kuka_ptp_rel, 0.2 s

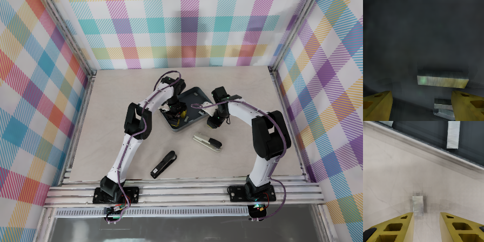R joints 20 105 69 -41 -8 -32, 350 -156 41, 17 21 -96, 80 -60 1, 22. L joints -31 149 136 -83 20 -90, 378 15 19, -27 -23 -93, 85 -51 -12, 56. Camera -164 2 951, 50 0 -87, -1 -100 -1

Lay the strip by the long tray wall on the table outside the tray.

R: PTP_REL {A1 -0.04, A2 -0.42, A3 0.84, A4 -1.10, A5 -0.12, A6 0.04}
R: GRIP(23.2)
L: PTP_REL {A1 -0.10, A2 -0.12, A3 -0.69, A4 0.84, A5 0.22, A6 -0.34}
L: GRIP(55.3)
